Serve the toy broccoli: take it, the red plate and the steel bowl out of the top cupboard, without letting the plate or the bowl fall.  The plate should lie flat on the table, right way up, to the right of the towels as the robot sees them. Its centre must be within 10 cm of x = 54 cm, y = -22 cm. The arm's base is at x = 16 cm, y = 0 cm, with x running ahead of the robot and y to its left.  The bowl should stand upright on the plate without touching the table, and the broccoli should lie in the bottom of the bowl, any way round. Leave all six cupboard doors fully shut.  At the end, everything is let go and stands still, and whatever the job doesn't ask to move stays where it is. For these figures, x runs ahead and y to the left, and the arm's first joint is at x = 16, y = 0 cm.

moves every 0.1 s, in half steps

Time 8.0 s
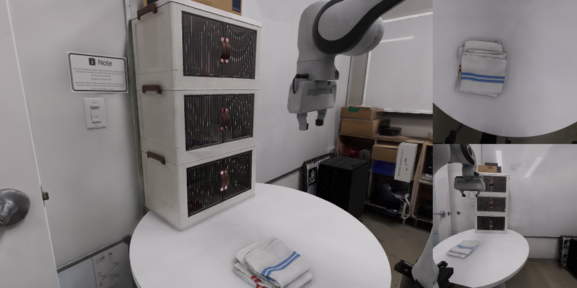C513 R565521407504600499573498568079e641433323

R492466520512500511500
R485432540522500523500
R485410549528500528500
R488418546527500527500
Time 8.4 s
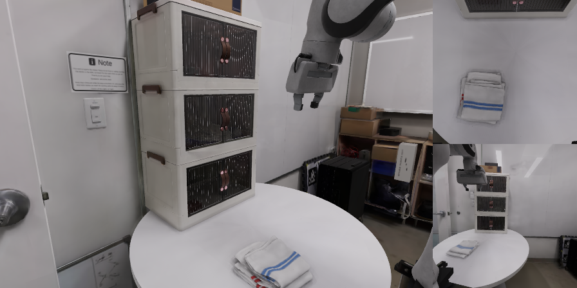C513 R561505416485597517573499568079e646436318

R484424548528500526494
R484422548528500526494
R485420546528498526500
R484420548528498526500
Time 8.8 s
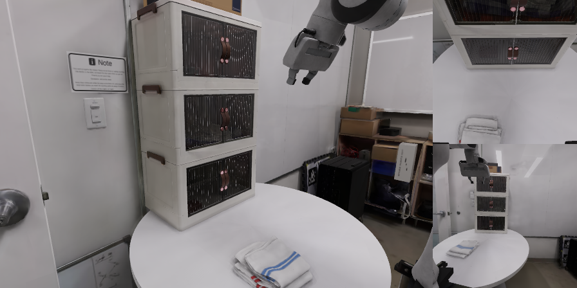C513 R558490425469589535573499568070e648438316

R484420548525500526500
R482420546525500526500
R481418545527498527496
R481420548527498527500
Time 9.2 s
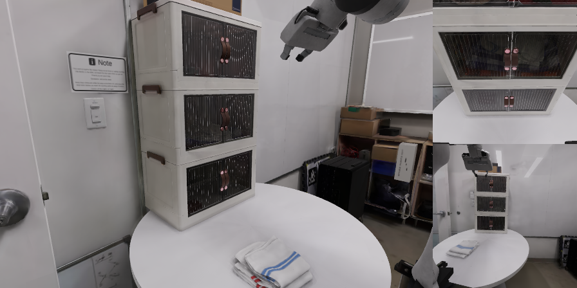C513 R555472434454573551573499568066e650438317

R480422549527498527500
R480420549527500527500
R481420548527500527500
R481420548527498527500
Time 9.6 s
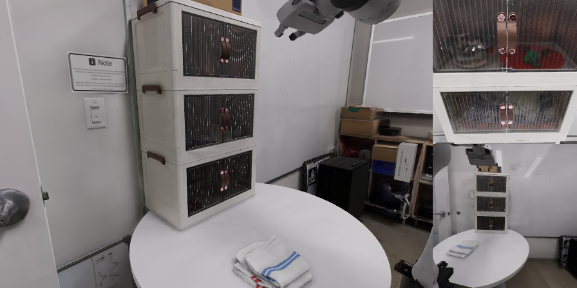C513 R551455444442550564573500568064e649436322

R489454530515498516500
R493488510
R501504499
hold
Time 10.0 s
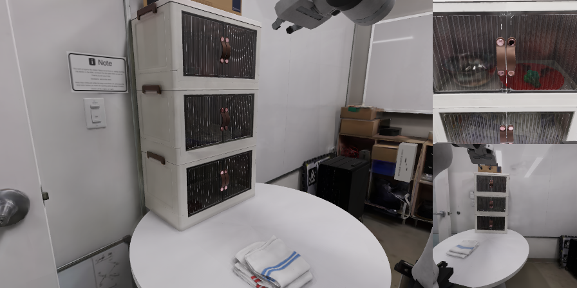C513 R550451447439545565573500569064e649435326

hold
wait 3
R480506522499500499500
R460510544
R444514562497500497500
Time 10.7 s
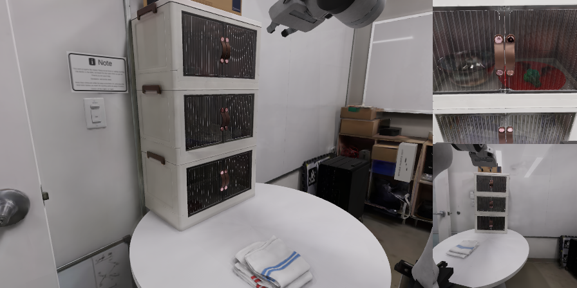C513 R545453452440547565573500568064e645432331

R462506539
R470504533
R465506539499498499500
R448516558
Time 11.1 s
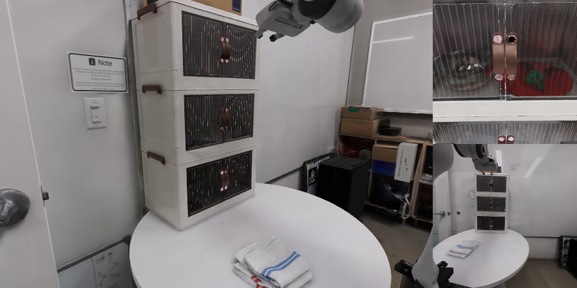C513 R538455460440548564573500568064e638428340

R461508543
R468504536500500500500
R467508540499500499500
R448514558497500497500
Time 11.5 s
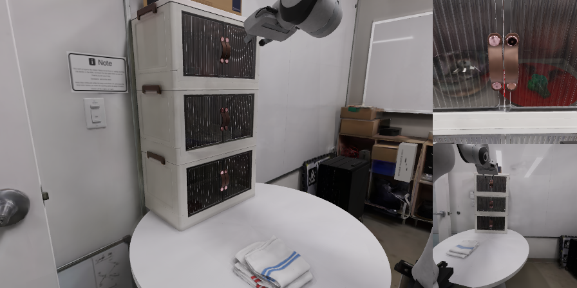C513 R530457469441550563573500568064e629427349

R461508540
R468504536500500497500
R465506541
R448514558497500497500
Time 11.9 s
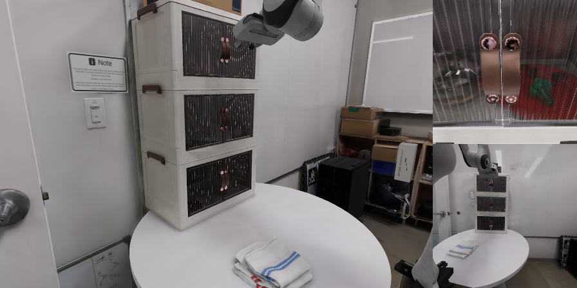C513 R523460477442552563573500568064e620426356

R458510540
R472504531
R479502529
R469506534
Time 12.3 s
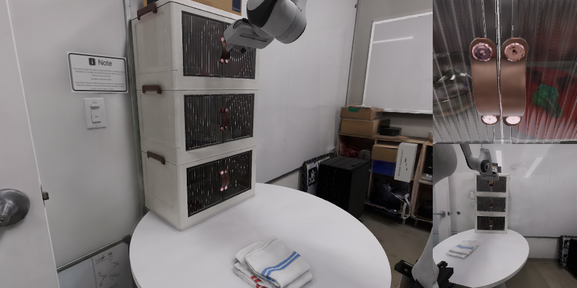C513 R517461484442552562573501568064e611427361

R469506528500500497500
R483502519
R488498516
R487500515
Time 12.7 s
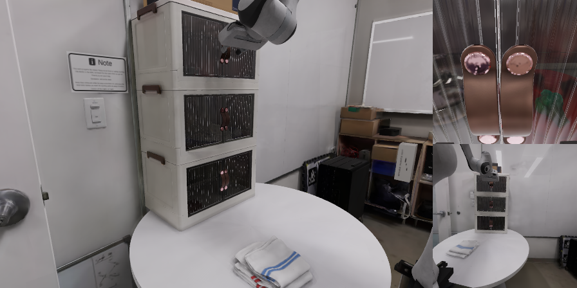C513 R513462488442553562573500568064e605429364

R485500513
R488500513
R489498512
R488500513
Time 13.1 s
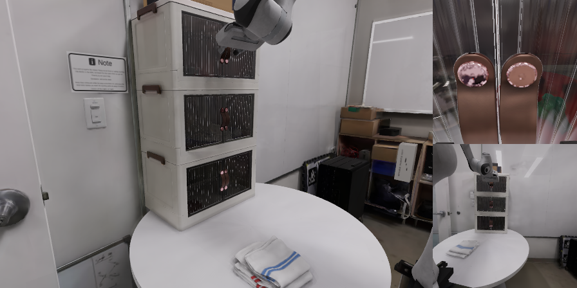C513 R511462490442553562573500568064e601430365

R489500509
R496500504500500500495
R500500500500500500495
R500498500500498500495
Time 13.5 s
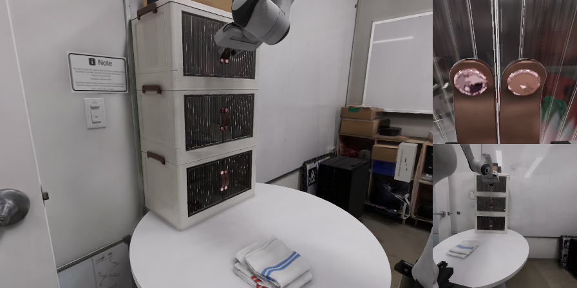C513 R510462491442553562573500568055e600430366

R499500499500498500495
R497500500500500500495
R500500500500500500495
R501500501501500499495
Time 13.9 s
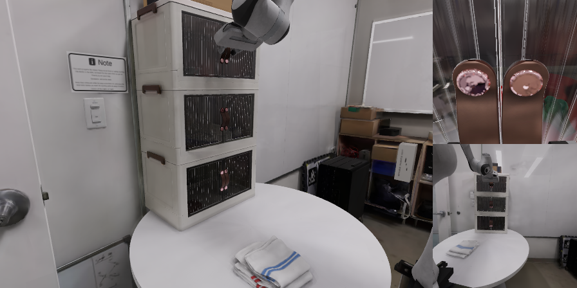C513 R510462491442553562573500569046e600430366

R500500500501500499495
R500500503500502500495
R500500503500500500495
R500500503500500500495
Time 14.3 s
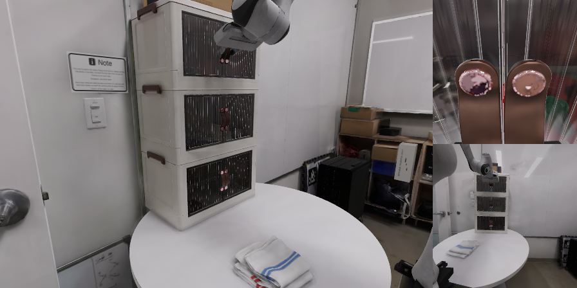C513 R510462491442553562573500569042e600430366

R500500503500500500508
hold
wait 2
R506500497
R510500492
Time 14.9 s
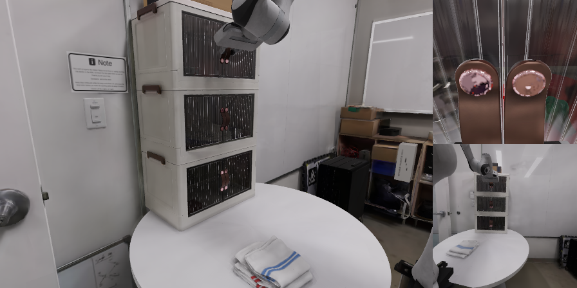C513 R510462490442553562573500568042e601430366

R514500488
R515500484
R516500482
R512500487
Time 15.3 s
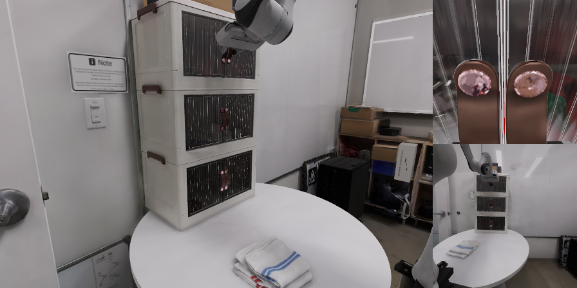C513 R512462489442553562573500568045e603429365

R508500491500500500508
R505500494
R505500494
R505500494
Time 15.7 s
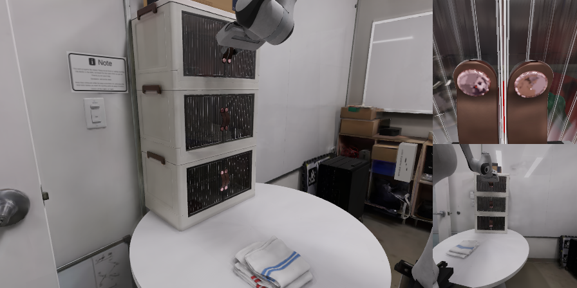C513 R512462488442553562573500568045e604429364

R505500494
R504500496
R504500496
R504500496
R504500496
R504500496
R504500496
R504500496
R504500496
R512500487500500500509
R519500479
R524500473
R524500473500498500509
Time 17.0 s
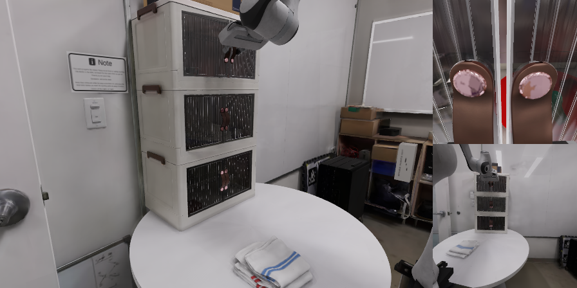C513 R514462486443553563574500567051e607428363

R517500481500498500516
R513500485499498499515
R507500493499498499510
R496500496
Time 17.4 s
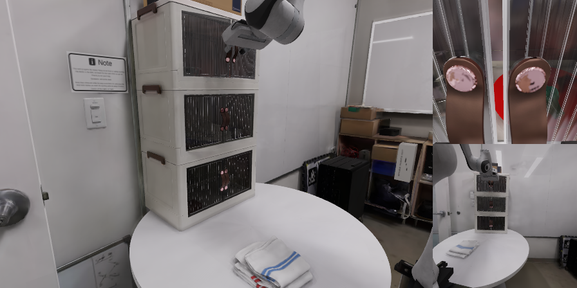C513 R517462484443553562574500568065e610428362

R496500496
R496500496
R508500488
R519500476
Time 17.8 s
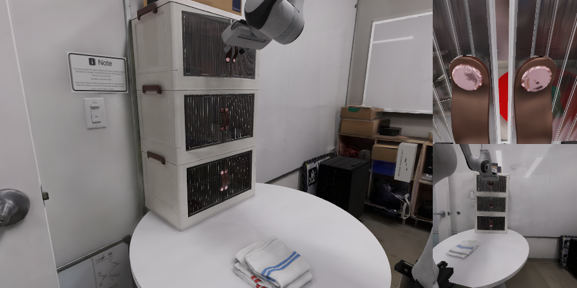C513 R517462483442553562573500568065e610427362

R514500475500500500495
R501500482500500500495
R487502491500500500495
R487502491500500500495
